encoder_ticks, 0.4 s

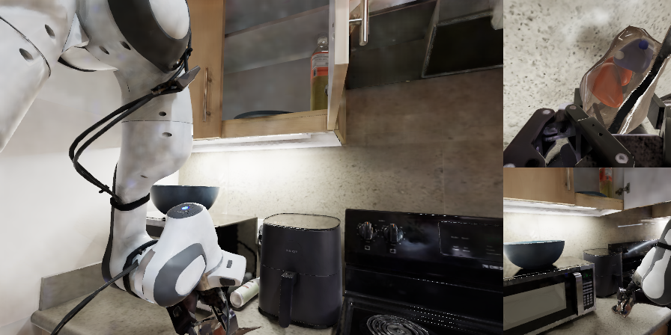R joints -7 18 7 -151 7 201 28, 538 -12 68, 50 -1 -86, 49 83 28, 63. Camera -30 -301 413, 93 37 7, 37 -93 3
1965,2256,2132,326,2123,4333,2366,63

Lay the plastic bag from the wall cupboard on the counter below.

1965,2256,2131,326,2119,4333,2372,88
